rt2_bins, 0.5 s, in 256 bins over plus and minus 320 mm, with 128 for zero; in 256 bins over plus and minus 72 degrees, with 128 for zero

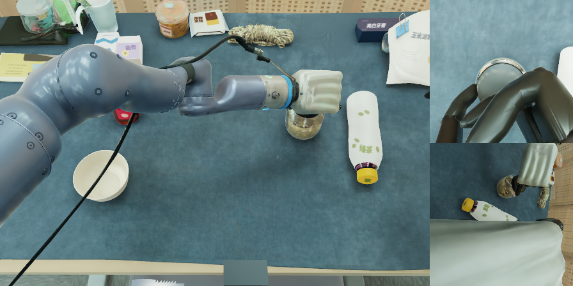R 347 -306 214, 47 51 -72, 75 21 63, 100, tips -17 69 140, -21 155 141, -35 75 101, -46 77 80, -64 76 77. L 485 -133 96, 38 2 -92, 6 -100 0, 60, tips 4 84 132, 18 135 147, 28 73 100, 37 82 77, 52 86 66. Camera 4 10 706, 52 7 -85, 7 -100 -4

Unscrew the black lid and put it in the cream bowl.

0 128 128 128 128 128 128 0 128 128 128 128 128 128 128 128 128 128 128 128 128 128 128 128 128 128 128 128 128 215 128 128 128 128 128 128 128 128 128 128 128 128 128 128 128
